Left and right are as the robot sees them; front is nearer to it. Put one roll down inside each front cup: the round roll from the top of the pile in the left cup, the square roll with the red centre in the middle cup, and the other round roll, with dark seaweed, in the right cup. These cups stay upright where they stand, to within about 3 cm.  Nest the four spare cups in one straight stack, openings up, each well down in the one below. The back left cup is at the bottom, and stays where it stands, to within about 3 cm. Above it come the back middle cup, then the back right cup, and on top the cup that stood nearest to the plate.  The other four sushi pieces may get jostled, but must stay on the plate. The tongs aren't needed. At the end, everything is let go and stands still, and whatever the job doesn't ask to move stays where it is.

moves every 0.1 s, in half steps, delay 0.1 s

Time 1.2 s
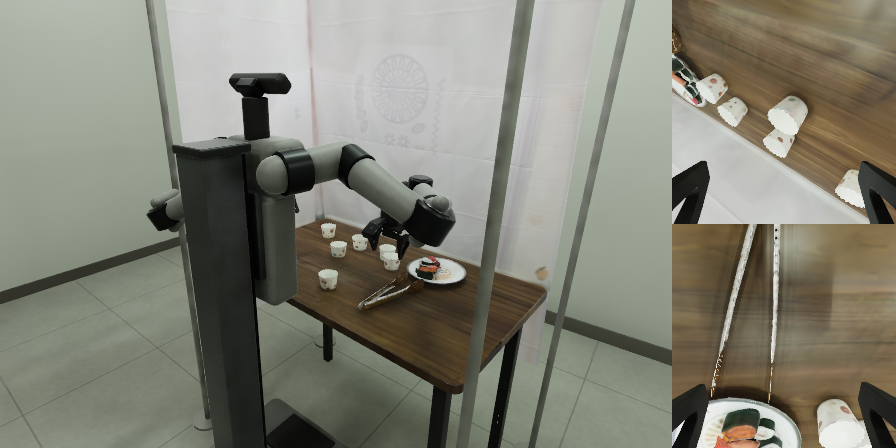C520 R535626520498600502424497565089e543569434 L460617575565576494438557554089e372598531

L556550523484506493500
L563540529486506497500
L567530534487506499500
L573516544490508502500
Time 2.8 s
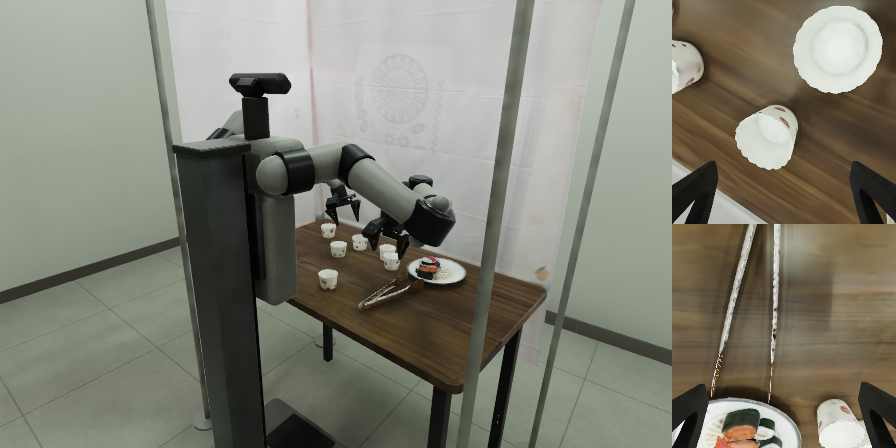C520 R535626520498600502424497565089e543569434 L510631603526595486409529528079e418578576

L542512509525476525500
L536510505524480523500
L534506504523482521500e544478502
L525502503519486516500e533468507
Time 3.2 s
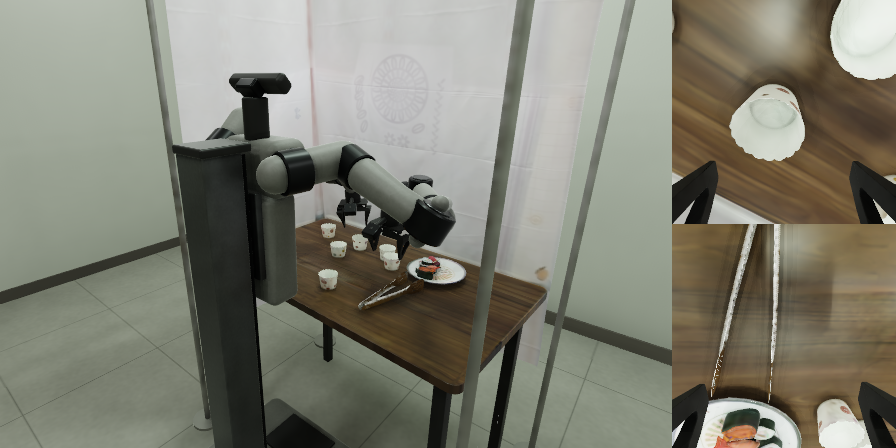C520 R535626520498600502424497565089e543569434 L517635604508600504401507515079e427578575

L514494509517488511500
L507492512510492505500
L500498506
hold
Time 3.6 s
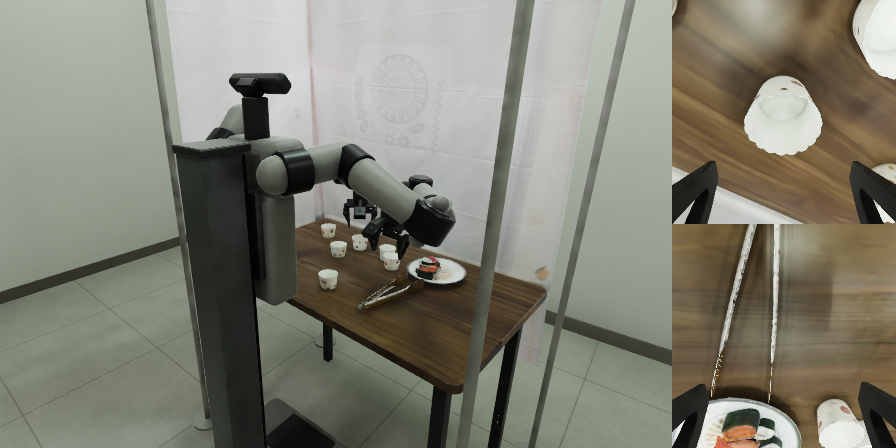C520 R535626520498600502424497565089e543569434 L520635604502599513400501509079e432575575

L495498504e500490504
L497498503e500488504
L498498505
L498498507
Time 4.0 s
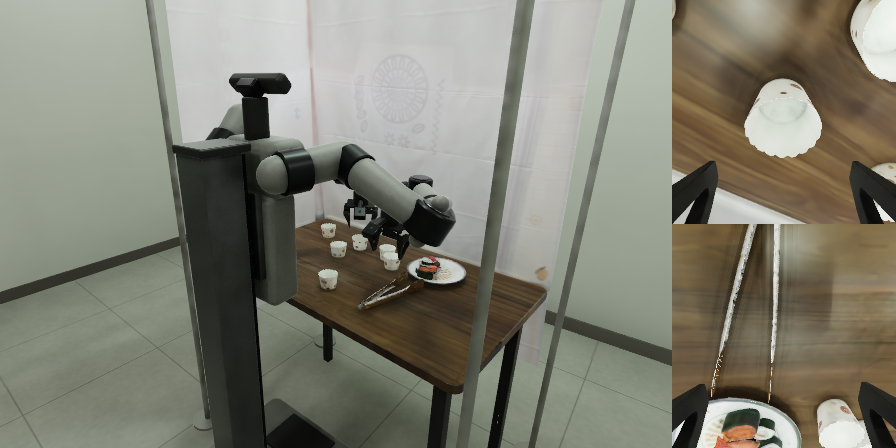C520 R535626520498600502424497565089e543569434 L520635604501599514401499510079e432574576

L500500504
hold
hold
hold
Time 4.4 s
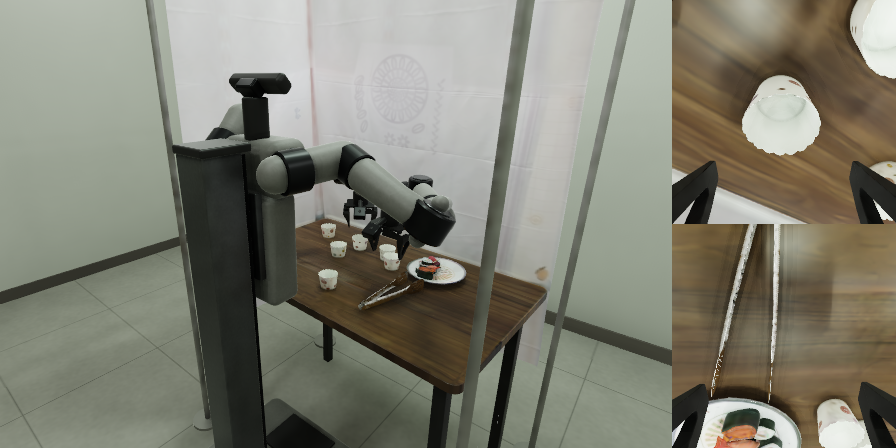C520 R535626520498600502424497565089e543569434 L520635605501599514400499509079e432574576

hold
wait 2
L500522500
L501544504
L501550502
